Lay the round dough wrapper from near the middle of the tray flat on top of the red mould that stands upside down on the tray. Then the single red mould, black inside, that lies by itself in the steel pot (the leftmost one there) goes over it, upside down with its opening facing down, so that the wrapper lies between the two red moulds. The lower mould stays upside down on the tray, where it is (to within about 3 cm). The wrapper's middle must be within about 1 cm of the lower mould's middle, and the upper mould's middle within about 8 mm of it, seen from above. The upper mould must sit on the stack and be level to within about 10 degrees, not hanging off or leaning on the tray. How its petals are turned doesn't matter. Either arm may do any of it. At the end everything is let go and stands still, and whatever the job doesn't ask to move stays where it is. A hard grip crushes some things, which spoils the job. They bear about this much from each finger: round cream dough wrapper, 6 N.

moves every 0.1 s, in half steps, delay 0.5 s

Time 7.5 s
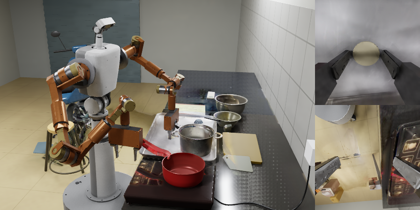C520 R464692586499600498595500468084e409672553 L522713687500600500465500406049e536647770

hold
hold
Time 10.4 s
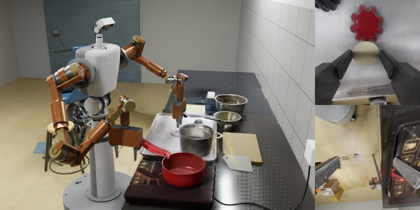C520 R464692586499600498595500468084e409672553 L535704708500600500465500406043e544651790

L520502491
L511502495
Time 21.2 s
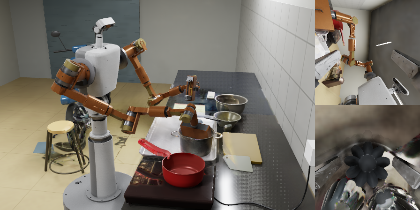C520 R559708654522590538586500449081e466662655 L544642709467473409508404525084e502695816

R500500500500500500493
R500500500500500500493
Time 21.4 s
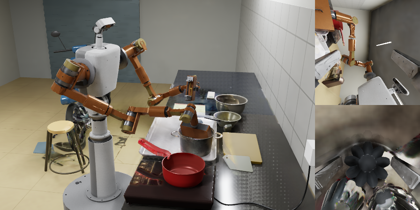C520 R559708654522590538586500449076e466662655 L544642709467473409508404525084e502695816

R500500500500500500493
R500500500500500500493
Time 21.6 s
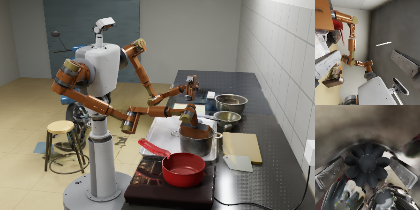C520 R559708654522590538586500449071e466662655 L544642709467473409508404525084e502695816

R500500500500500500495
R500500500500500500507
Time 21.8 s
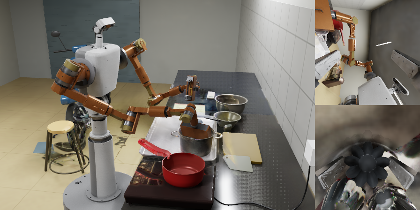C520 R559708654522590538586500449066e466662655 L544642709467473409508404525084e502695816

R500490498
R497480495
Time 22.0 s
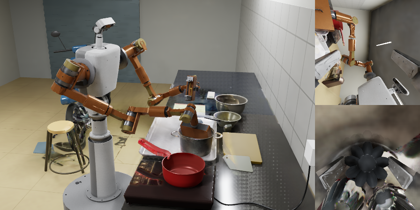C520 R559708654522590538586500449064e466662655 L544642709467473409508404525084e502695816

R497476495
R499476494e500514469
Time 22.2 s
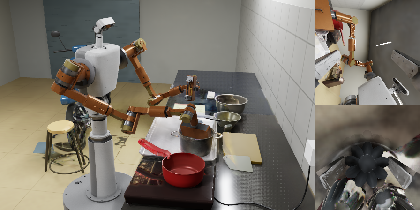C520 R559708654522590538586500449064e466662655 L544642709467473409508404525084e502695816

R500486498e500516467
R499500494
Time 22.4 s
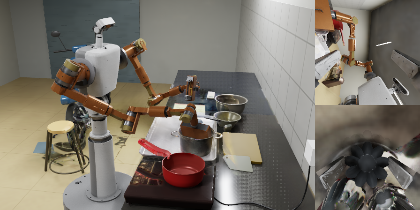C520 R559708654522590538586500449064e466662655 L544642709467473409508404525084e502695816

hold
hold
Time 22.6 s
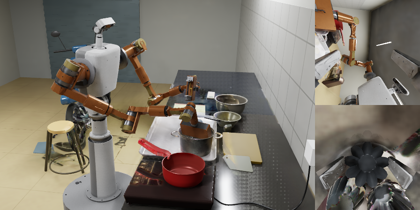C520 R559706654522590538586500449064e466662655 L544642709467473409508404525084e502695816

hold
R503482497504506499500e501500498
